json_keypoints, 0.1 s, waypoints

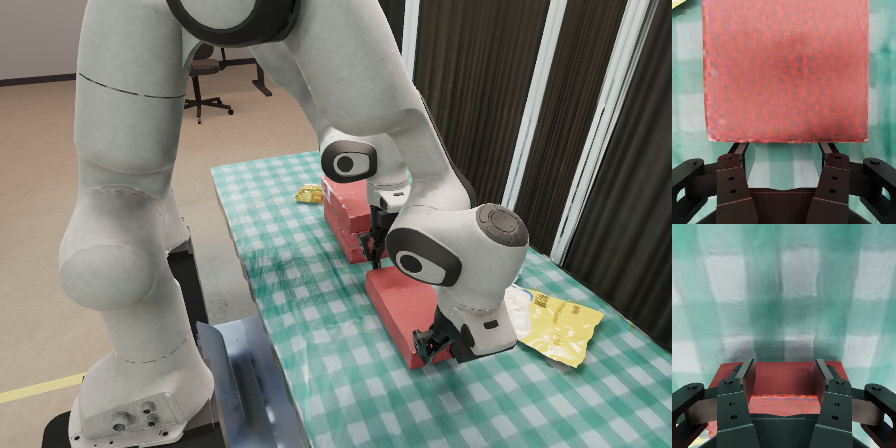R 459 -362 47, 2 23 -97, -100 6 -1, 45. L 482 -107 51, -1 -21 -98, -100 6 0, 45. Camera 98 -792 654, 30 79 -53, 94 -35 0
{"right": {"points": [456.6, -389.8, 163.8, 491.8, -363.7, 47.5, 427.0, -359.8, 46.8]}, "left": {"points": [483.6, -82.7, 168.4, 449.8, -105.2, 50.9, 515.1, -109.3, 51.1]}}

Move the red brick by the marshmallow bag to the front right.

{"right": {"points": [457.0, -371.4, 200.2, 491.4, -343.4, 84.0, 426.6, -337.9, 84.4]}, "left": {"points": [475.2, -97.8, 208.3, 440.1, -118.6, 90.8, 505.3, -123.8, 90.5]}}
